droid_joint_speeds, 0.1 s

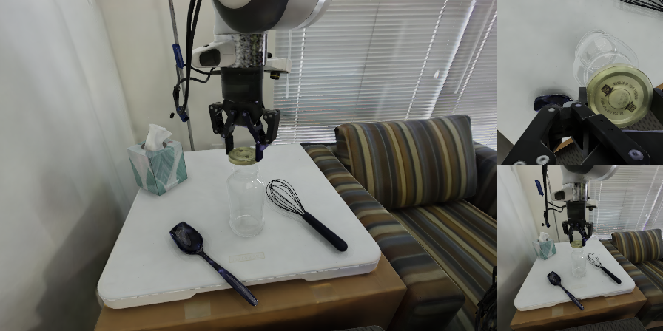R joints 23 35 -8 -95 8 129 -99, 654 195 208, 0 0 -100, -94 -35 0, 65. Camera 315 476 434, 66 -57 -50, -66 -75 -2

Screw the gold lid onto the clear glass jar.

[-0.01, 0.04, 0.00, 0.00, 0.01, 0.04, -0.02, 0.72]
